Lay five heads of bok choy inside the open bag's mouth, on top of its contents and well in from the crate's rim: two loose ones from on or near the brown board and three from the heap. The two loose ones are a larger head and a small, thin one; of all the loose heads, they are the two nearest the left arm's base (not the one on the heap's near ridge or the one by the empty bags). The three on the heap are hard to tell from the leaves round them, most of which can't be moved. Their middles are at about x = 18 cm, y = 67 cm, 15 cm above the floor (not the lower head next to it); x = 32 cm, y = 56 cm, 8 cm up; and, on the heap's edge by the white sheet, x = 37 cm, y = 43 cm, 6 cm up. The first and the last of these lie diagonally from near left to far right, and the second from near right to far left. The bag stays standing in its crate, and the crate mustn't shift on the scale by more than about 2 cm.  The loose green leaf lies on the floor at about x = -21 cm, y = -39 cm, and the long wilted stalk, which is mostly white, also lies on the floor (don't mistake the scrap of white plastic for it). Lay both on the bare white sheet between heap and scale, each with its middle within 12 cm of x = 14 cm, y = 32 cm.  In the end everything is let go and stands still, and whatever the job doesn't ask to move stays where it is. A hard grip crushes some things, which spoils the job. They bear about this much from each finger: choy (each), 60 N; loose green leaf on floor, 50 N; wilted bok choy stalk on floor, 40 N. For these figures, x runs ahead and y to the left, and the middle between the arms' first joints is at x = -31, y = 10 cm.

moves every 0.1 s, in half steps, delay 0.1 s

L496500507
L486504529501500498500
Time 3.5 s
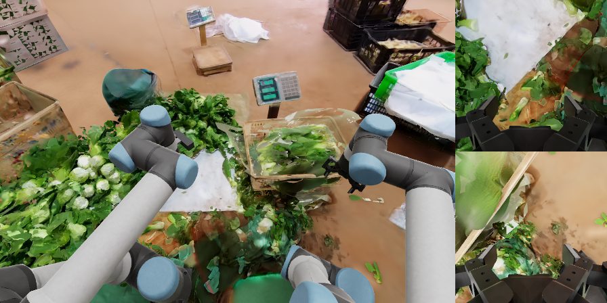C550 R600674349501600499568498426085 L449672359501600498570498428085

L469508560502502494500
L445516591503502490500
L415524614503504488500
L383536626505504489500
L354548628507504489500
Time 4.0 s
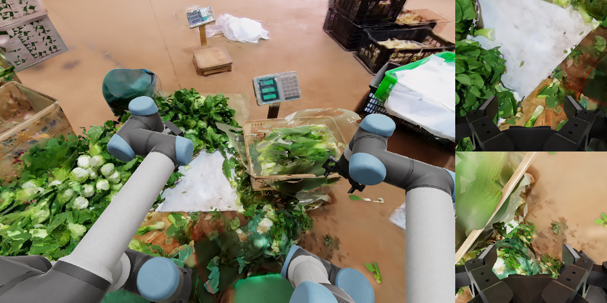C550 R600674349501600499568498426085 L438674377507600500568496427085

L325560619511504490500
L308568599513504491500
L306570574512504493500
L321566549512504495500
L355556529509502498500
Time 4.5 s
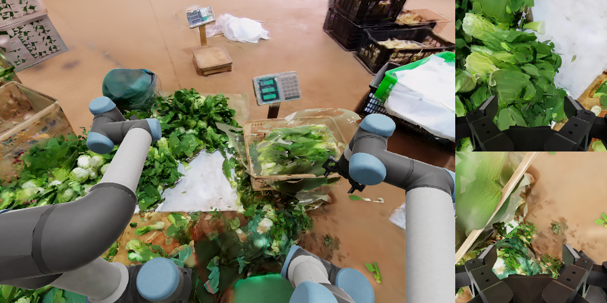C550 R600674349501600499568498426085 L398688400514599509565498424085

L405538514506502500500
L458520503
L490508499
hold
hold
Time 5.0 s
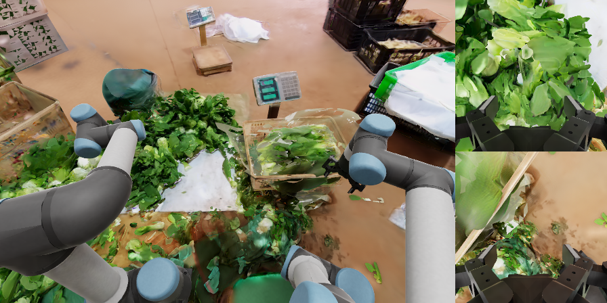C550 R600674349501600499568498426085 L382694403514598513564501424085

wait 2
R516502502500510500500
R561510504500538500500
R619520503500574500500
R664526492500600500500
R674530476500608500500
R654528465500596500500
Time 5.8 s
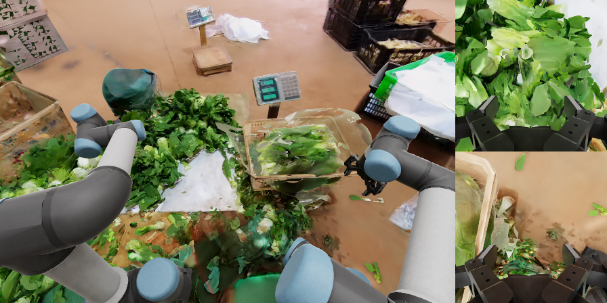C550 R622677349501600499528498404085 L382694403514598513564500424085

R606524468500566500500
R548514484500530500500
R512508495500508500500
R498504499
R499504498
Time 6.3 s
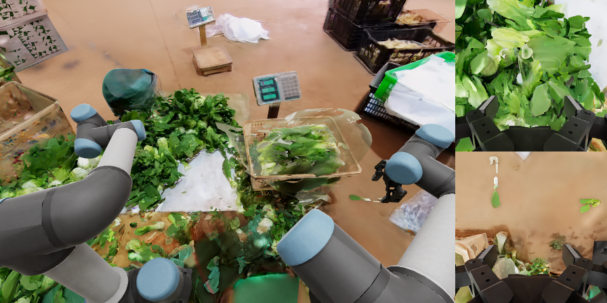C550 R640680345501600499491499400085 L382694403514598513564500424085

R499504498
R499504498
hold
R508510508
R531534529
R563570556
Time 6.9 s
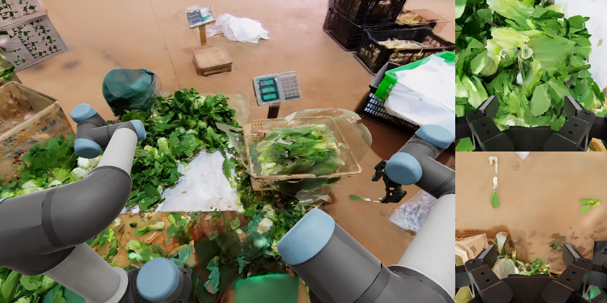C550 R640681345501600499490499400085 L382694403514598513564500424085

R588608580502502501500
R598638591
R591662591501504502500
R579672583
R560664568499504502500
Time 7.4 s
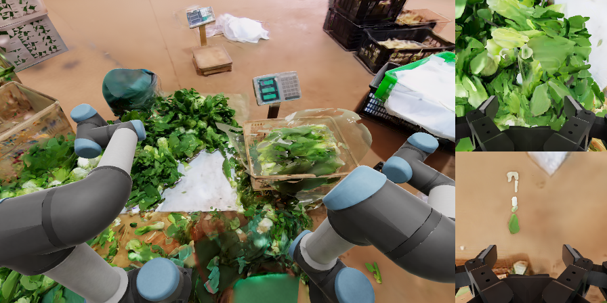C550 R660709363500600500489500401085 L382694403514598513564500424085

R540638550
R523590531
R508542515
R501510504
hold
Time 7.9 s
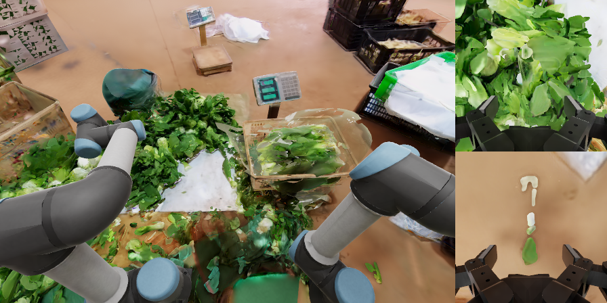C550 R667732372500600499487499401085 L382694403514598513564500424085

hold
hold
R506510500500500500477
R515520498500500500477
R519528497500500500478
R520528495500500500493
